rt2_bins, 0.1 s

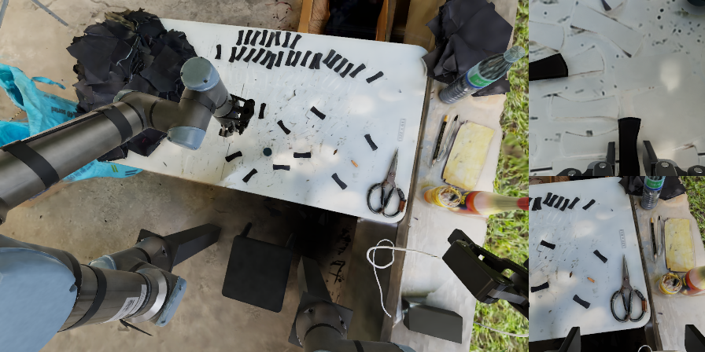R 377 -368 404, 45 -1 -89, -2 -100 0, 88. L 543 164 10, -3 0 -100, -100 -1 3, 27. Camera 358 -104 724, 6 16 -99, 30 -94 -13

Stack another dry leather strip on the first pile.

0 128 128 128 128 128 128 0 128 128 130 128 128 128 225
